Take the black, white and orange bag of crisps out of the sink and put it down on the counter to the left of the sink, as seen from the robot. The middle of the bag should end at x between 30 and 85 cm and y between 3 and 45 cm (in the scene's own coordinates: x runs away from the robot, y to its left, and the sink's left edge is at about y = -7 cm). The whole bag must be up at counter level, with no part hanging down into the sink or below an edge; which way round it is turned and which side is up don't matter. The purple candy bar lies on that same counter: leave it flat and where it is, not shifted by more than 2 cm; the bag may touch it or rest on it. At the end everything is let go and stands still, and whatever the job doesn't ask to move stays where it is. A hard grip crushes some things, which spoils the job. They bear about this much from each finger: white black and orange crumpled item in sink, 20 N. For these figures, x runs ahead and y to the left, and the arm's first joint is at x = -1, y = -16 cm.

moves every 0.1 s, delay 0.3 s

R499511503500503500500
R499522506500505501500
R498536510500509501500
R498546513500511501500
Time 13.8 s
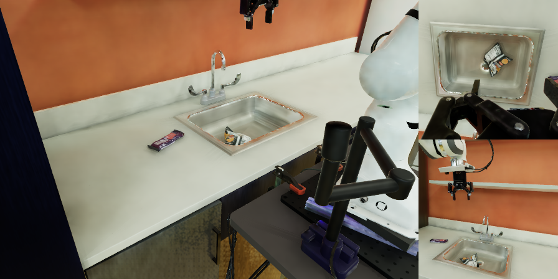C530 R539544495506600506426508433083e604461394

R498548514499512501500
R498549515499512502500
R498548515499513502500
R498549514500514503500
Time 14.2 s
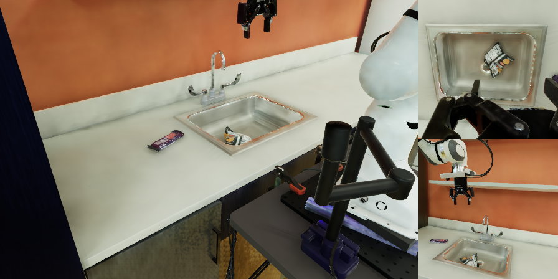C530 R538555497506600505421508439083e601461397

R499536510500511502500
R498537509500511502500
R498538510500511503500
R498543512500513503500
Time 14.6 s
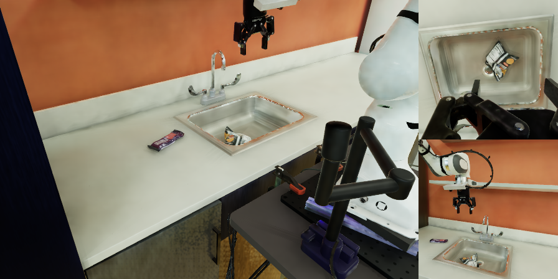C530 R537569501506600504415507448083e596461404

R499535509499510502500
R499537510499511502500
R498539511499511502500
R497544513500513503500
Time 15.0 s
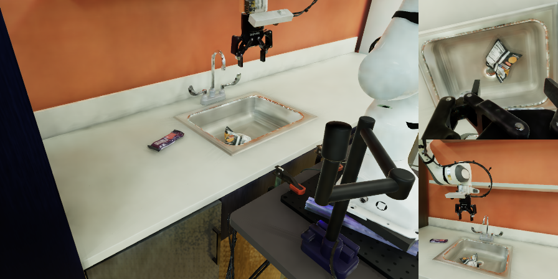C530 R537578504505600503411506455083e592462410

R498535510500510502500
R499538510499511502500
R498539510499512502500
R498543513500513502500
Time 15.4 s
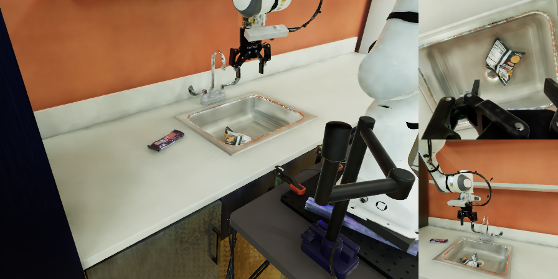C530 R536589507504600502407505463083e588464417

R498534512500510502500
R498537512500510502500
R497539514499511502500
R497544515499513502500
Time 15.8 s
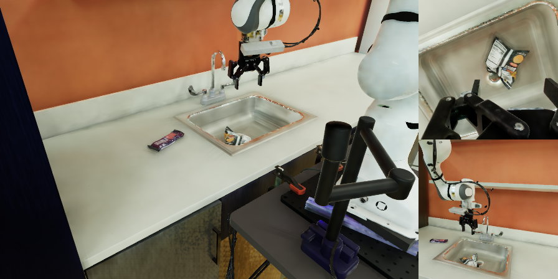C530 R536602509503600501404503473083e583467425

R497535513500511501500
R497538513500511501500
R496540513500512502500
R496545514500513502500
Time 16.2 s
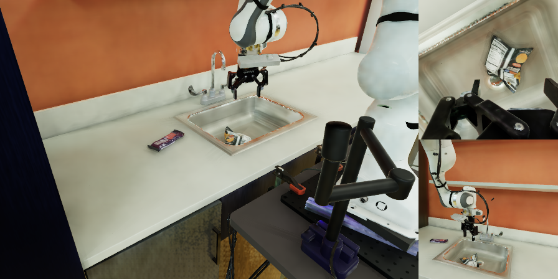C530 R535613511502600500402502482083e578472432

R498536512499510502500
R499536512499510501500
R498532511500509501500
R497530510500509501500
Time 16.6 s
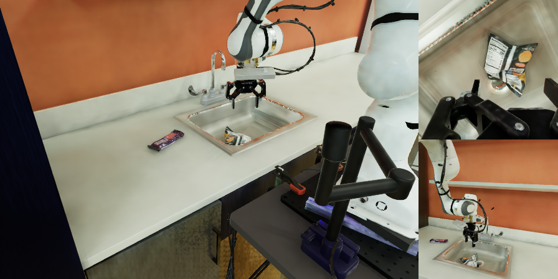C530 R535624514501600500400501491083e574477439

R497527508500509502500
R498523507500508502500
R498519506500506501500
R498515505500504501500
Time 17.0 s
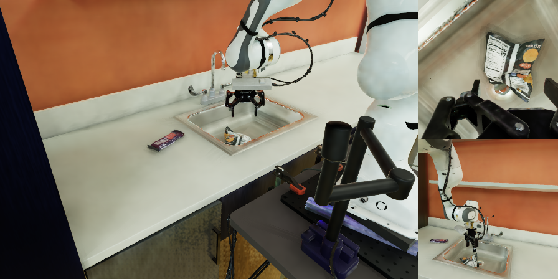C530 R535632515501600499400501497083e571482444

R498513504500503501500
R498511503
R498511503
R498511503
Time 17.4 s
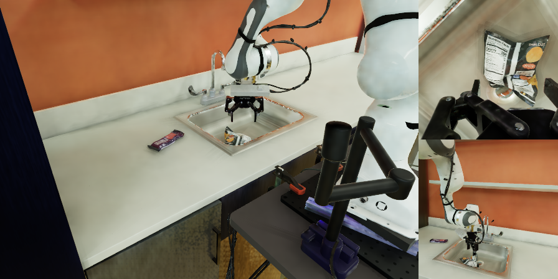C530 R534638517500600499400500501083e568486448

R498510502
R498507502
R498504501
R498502501
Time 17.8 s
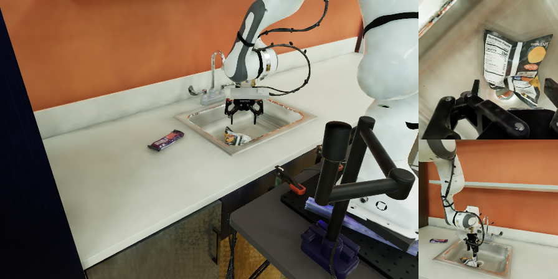C530 R534641517501600499400501501083e567488449

R498501501
hold
hold
hold
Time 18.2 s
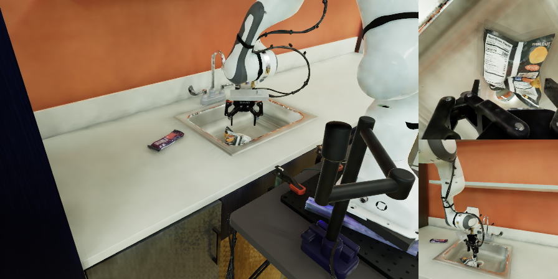C530 R534642517501600499400501502083e567489450

hold
hold
hold
hold
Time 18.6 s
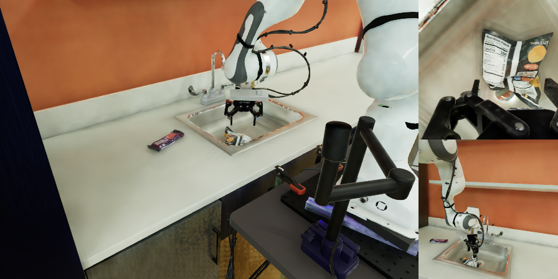C530 R534642517499600499400499503083e567489450

hold
R500509502
R500519504500502500500
R500527504
R500530503
R500527503
R499522503500501500500
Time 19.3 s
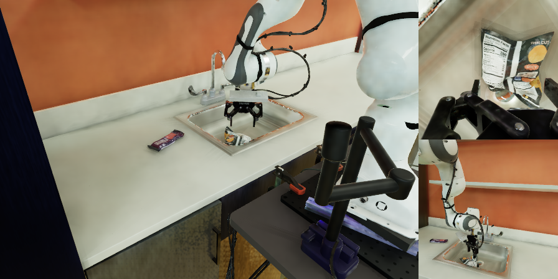C530 R534644518499600499400499504083e567491451

R499517503
R499510503
R499508502
R499508501
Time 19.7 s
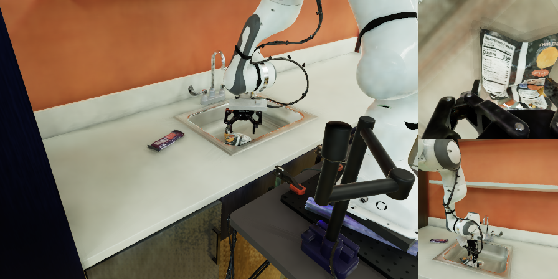C530 R534652518499600499400499506083e565496455

R500509501
R500510501
R500508501
R500506501
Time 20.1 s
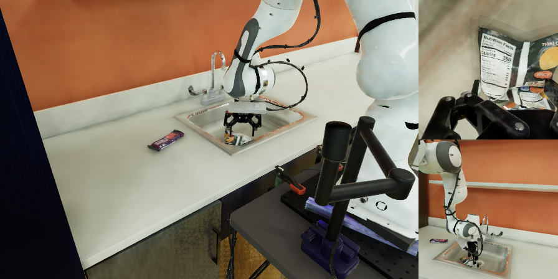C530 R534655518499600499400499506083e564498456

R500503501
hold
hold
hold
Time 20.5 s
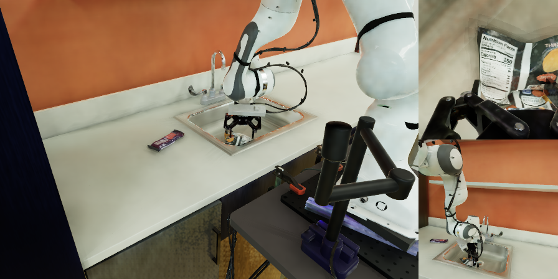C530 R534657518499600499400499506083e564500457

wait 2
R500500499500500500460
R500500499500500500460
R500500499500500500460
R501500499500500500467
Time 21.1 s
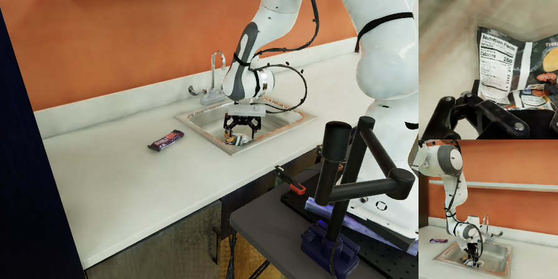C530 R534657519499600499400499506081e564500457

R501500499500500500476
R501500499500500500486
R501500499500500500495
hold
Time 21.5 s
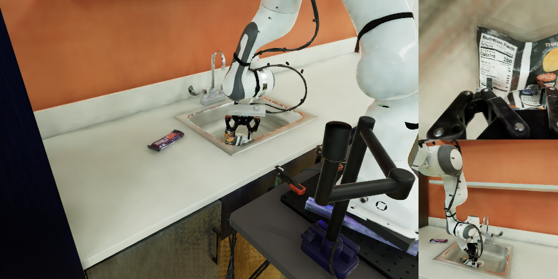C530 R534657519499600499400499506043e564500457

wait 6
R500491499
R500482499
R499463499
R499445498
R498427494
R498417490
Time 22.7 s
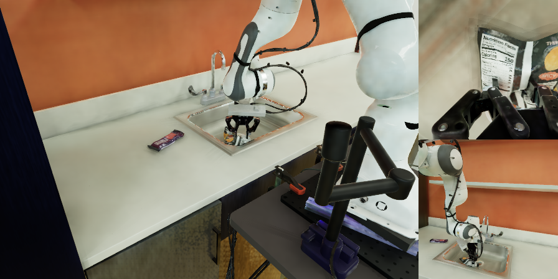C530 R534656519499600500400499506038e565498456

R496412485
R494412481498500497500
R493424479499500497500
R492436479499500497500
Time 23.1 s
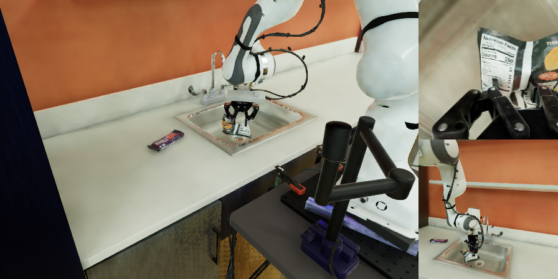C530 R531638520497600500400497506038e568488449

R498458483499500497500
R503476488499501497500
R507488493500501496500
R508493495500501496500
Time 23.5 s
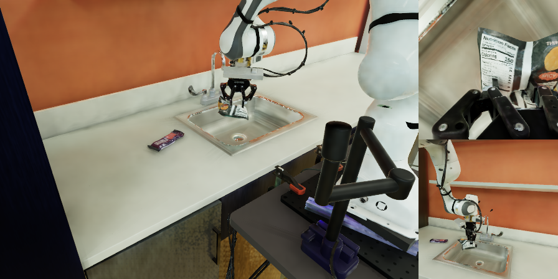C530 R526619516496600500400496506038e572478439

R506494497500500496500
R505493498500500497500
R503492498
R502493498
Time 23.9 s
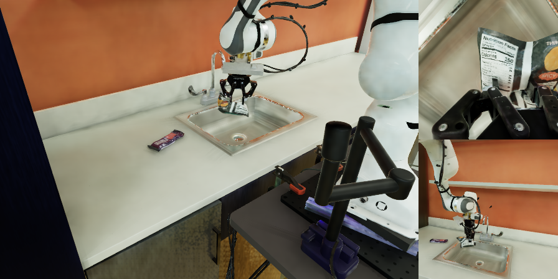C530 R527618515497600500400497506038e573476437

R501495499
R501498499
hold
hold
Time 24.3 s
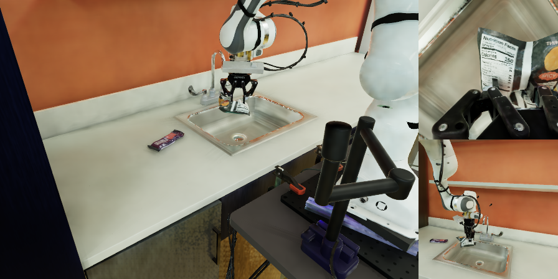C530 R528616514499600500400499506038e573475436

hold
hold
hold
hold
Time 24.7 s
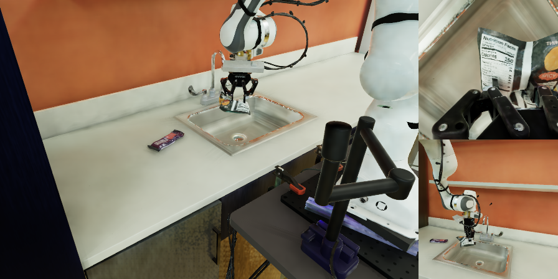C530 R528615514500600499400500507038e573475435

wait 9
R494500492
R489499482
R482498470
R477496459
R478494459
R479492457
R480490456
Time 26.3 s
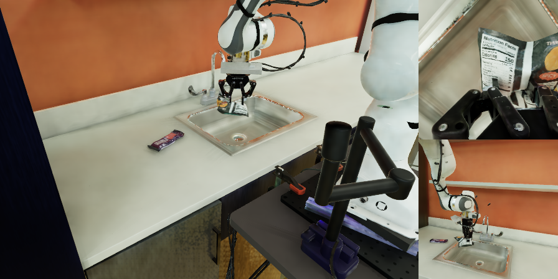C530 R524616508500600499400500506038e572474433

R481490456
R480490455
R480491454
R481491455
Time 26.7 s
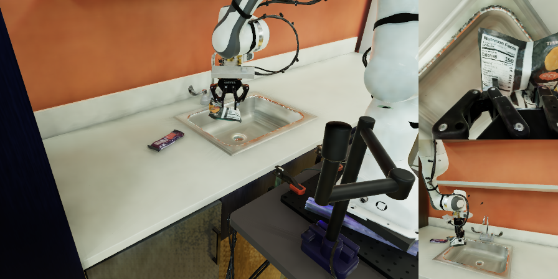C530 R518616498500600499400500506038e572473429

R481492454
R480492454
R480493456
R480494456
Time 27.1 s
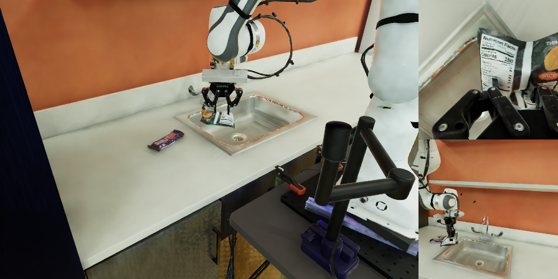C530 R510614484500600499400500506038e571470423

R480495456
R480496457
R480499457
R480501457
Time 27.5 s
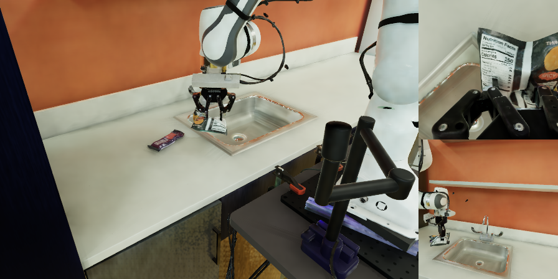C530 R504614473500600499400500505038e571469420

R480503458
R482510462
R484516467
R487520474
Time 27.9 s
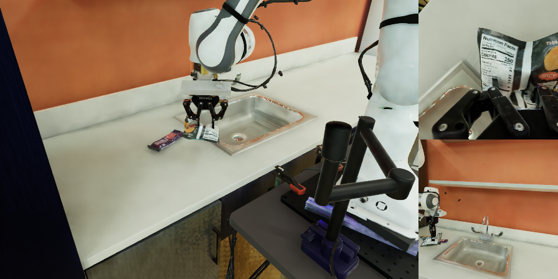C530 R496615458500600499400500505038e569469416

R490519482
R492520489
R494518493
R494517496
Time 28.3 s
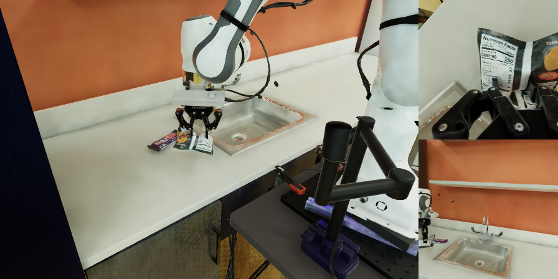C530 R492618450500600499400500505038e567470415

R494515497
R494514497
R494510498
R494510499
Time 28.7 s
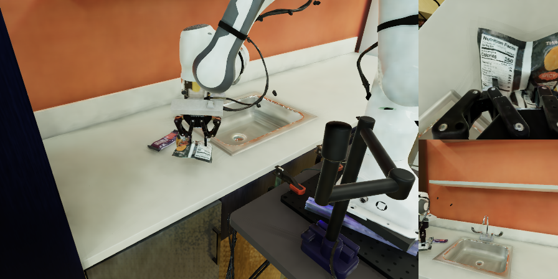C530 R492623448500600499400500506038e563472416

R494510500
R494511500
R494509500
R494506500
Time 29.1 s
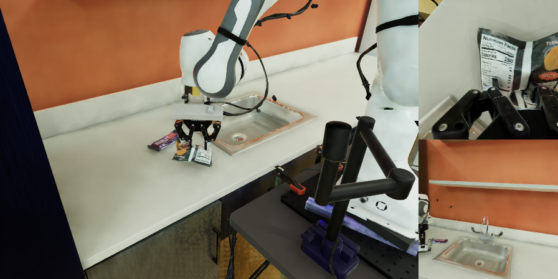C530 R492625447500600499400500506038e561473417

R494504500
R494502501
R494502501
R494502501
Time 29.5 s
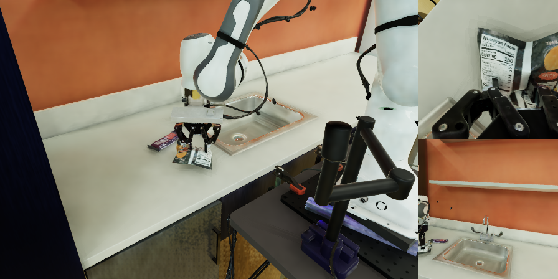C530 R492627447500600499400500506038e560474417

R495502500
R497502500
R499502501
hold
hold
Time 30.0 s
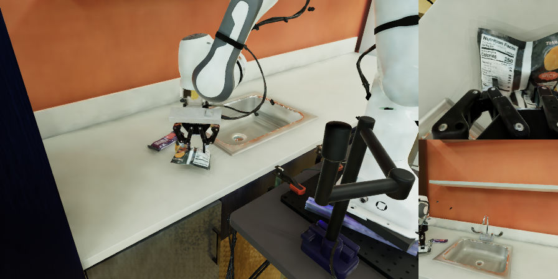C530 R490628447499600499400499506038e559474417

hold
hold
hold
hold
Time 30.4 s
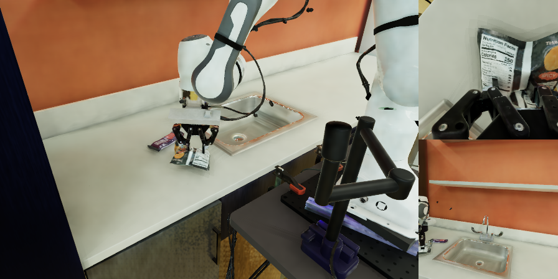C530 R490628447499600500400499507038e559475418

hold
R500498499500500500540
R500498499500500500540
R500498500500500500540
R501497500500500500534
R501489500500500500525
R501481499500500500516
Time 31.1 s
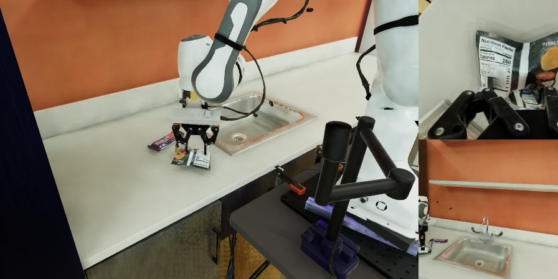C530 R490628447499600500400499506054e559475418

R503464497500500500507
R507451494
R512446489
R516447484
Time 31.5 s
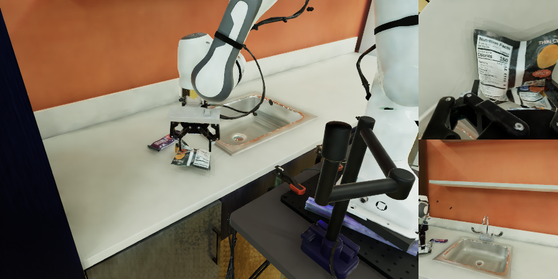C530 R489626448498600500400498507084e560474417

R517463483
R515478484
R513491487497501498500
R510498489497501498500
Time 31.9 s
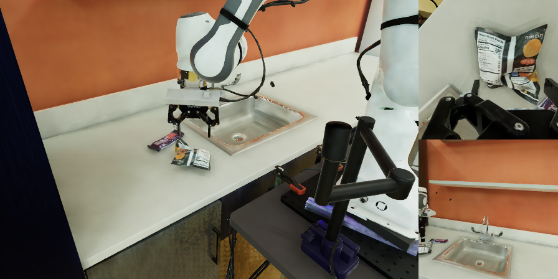C530 R489611447498600502400498506083e569468412

R508500491497501498500
R506499492497501499500
R505498493
R504497496
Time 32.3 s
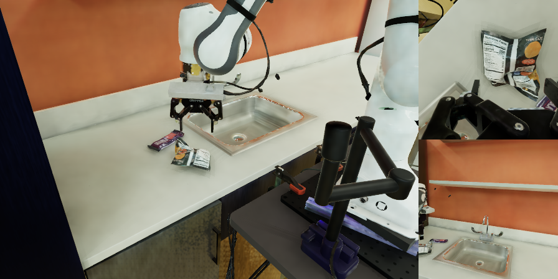C530 R491610446499600501400499506083e573466410

R503497499
R502498502
R501499503
R501500502
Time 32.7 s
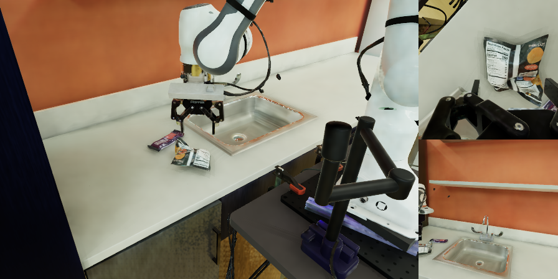C530 R492609443499600499400499508083e573466409

hold
hold
hold
hold
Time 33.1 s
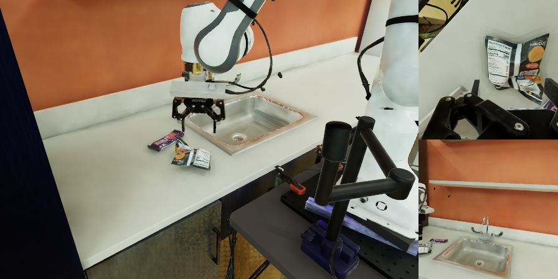C530 R493609444499600499400499507083e574466409

hold
hold
hold
hold
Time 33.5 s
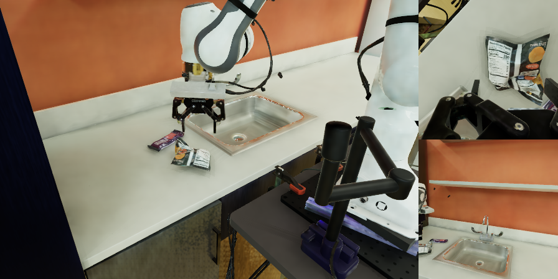C530 R493609444499600499400499507083e574466409

hold
hold
hold
hold
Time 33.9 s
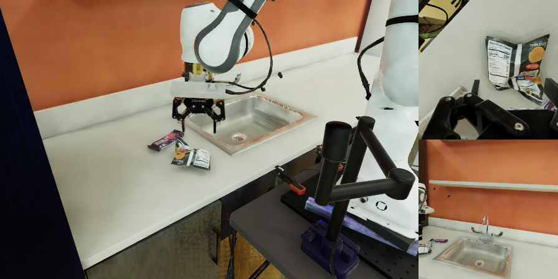C530 R493609444499600499400499507083e574466409

hold
hold
hold
hold
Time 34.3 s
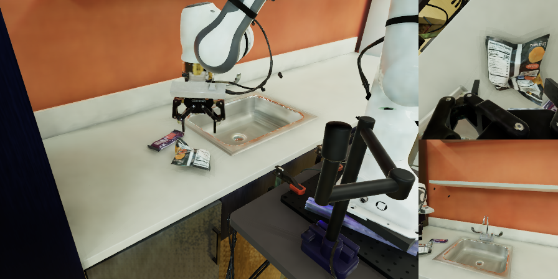C530 R493609444499600499400499507083e574466409

done
